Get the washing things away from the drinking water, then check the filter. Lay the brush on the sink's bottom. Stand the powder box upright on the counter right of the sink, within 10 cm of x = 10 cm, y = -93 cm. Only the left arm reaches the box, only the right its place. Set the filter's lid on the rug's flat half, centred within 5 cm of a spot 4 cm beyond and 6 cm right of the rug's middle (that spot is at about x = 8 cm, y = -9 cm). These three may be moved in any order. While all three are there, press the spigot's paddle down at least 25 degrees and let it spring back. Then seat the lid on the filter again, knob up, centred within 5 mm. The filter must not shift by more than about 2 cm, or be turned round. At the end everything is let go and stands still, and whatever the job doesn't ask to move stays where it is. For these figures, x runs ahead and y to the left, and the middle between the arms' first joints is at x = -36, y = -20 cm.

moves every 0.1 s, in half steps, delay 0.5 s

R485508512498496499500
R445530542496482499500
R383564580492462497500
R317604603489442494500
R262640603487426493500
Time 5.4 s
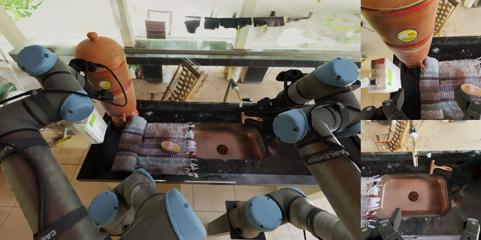C551 R602624368502589545600499498088 L417619372502587549600500495088

R334600562491450495500
R312618540491444495500
R272648515489434494500
R297634509491440495500
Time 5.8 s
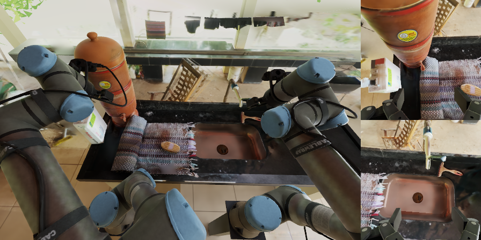C551 R589632377496590543599498513088 L417619372502587549600500495088

R309638477491442495500
R300652447491438495500
R325638449491444495500
R358622433493452495500
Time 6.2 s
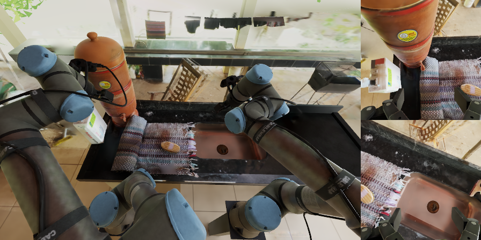C551 R553653389485593533587497549088 L417619372502587549600500495088

R372620423495452496500
R357642401493446495500
R418588433497466497500
R466538469498486499500
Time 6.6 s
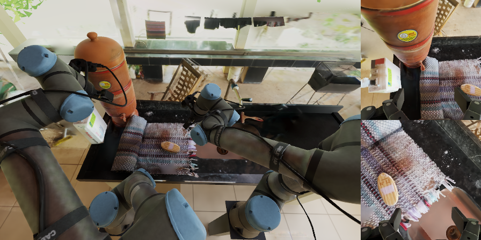C551 R509685383477596518556498583088 L417619372502587549600500495088

R492510493
hold
hold
hold
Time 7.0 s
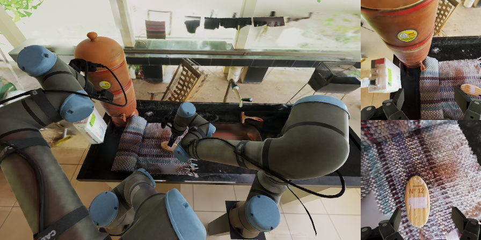C551 R489705370475597508532500595088 L417619372502587549600500495088

R502512501
R502522501
R504530501
R504532501501502498500
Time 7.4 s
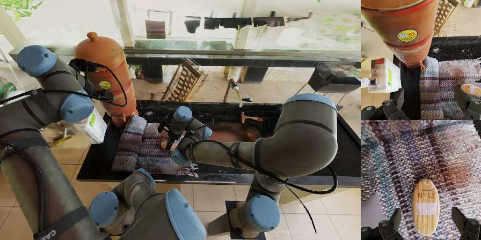C551 R488706369475597508531500595088 L417619372502587549600500495088

R504532501
R502532501
R501532498
R501532498
R500530500
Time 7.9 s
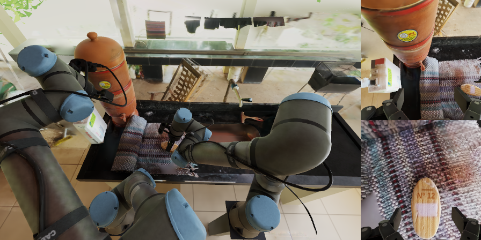C551 R488710369475597508531500595088 L417619372502587549600500495088

R500526500
R500516500500500500460
R500506500500500500460
R498500499500500500460
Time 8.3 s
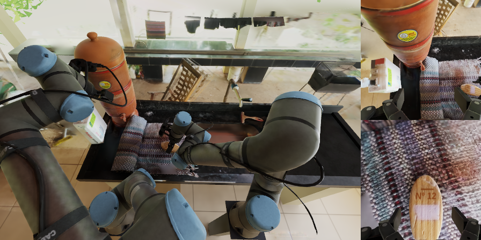C551 R489715369476597508531500595088 L417619372502587549600500495088

R500500500500500500460
R500500500500500500460
R500500500500500500460
R500500500500500500460
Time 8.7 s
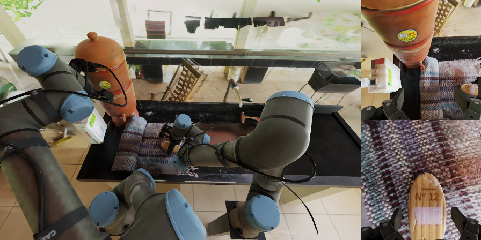C551 R489719369476597508531500595078 L417619372502587549600500495088

hold
hold
hold
hold
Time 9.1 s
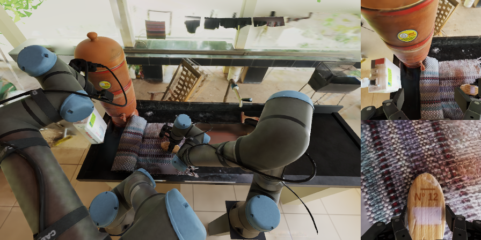C551 R489719369476597508531500595064 L417619372502587549600500495088

R500490500
R500478500
R498468499
R497464501
R497466501
R497464501
R497464503
R497464501
R497466501
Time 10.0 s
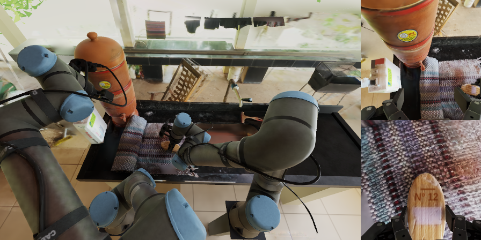C551 R489716369477597508531500595064 L417619372502587549600500495088

R497466501
R497476501
R497486501
R497496501
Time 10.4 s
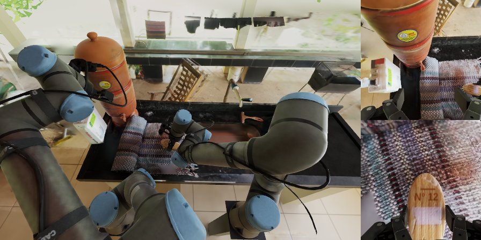C551 R489711369477597508531500595064 L417619372502587549600500495088

hold
hold
hold
hold
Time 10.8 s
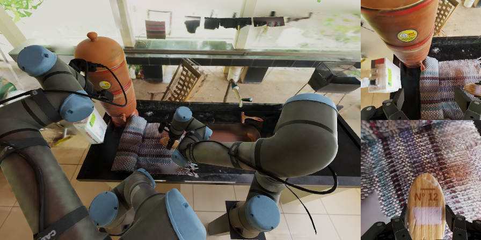C551 R489706369476597508531500595064 L417619372502587549600500495088

R507498505
R526500516498496499490
R556502533499492497490
R585506547499488497490
R608504555501486498490
R631508557499484497490
R645506553499482497490
R653508548498482499490
R656506540498482499490
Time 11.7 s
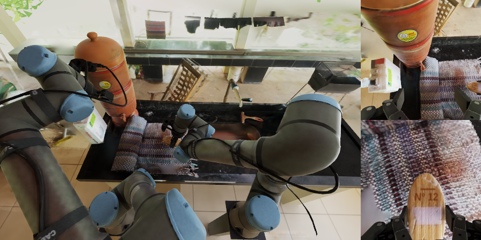C551 R495706373477597507528500596064 L417619372502587549600500495088

R651506530499482502490
R642504518499482502490
R626504508499484504490
R607504504499488502490
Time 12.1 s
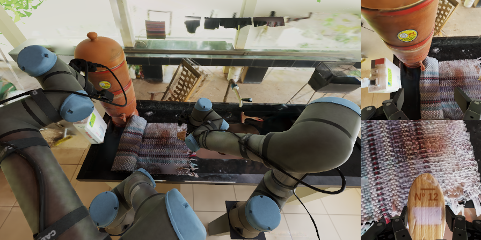C551 R518707383477597504518500598064 L417619372502587549600500495088

R581504499499492502490
R550502496
R522502497
R505502498
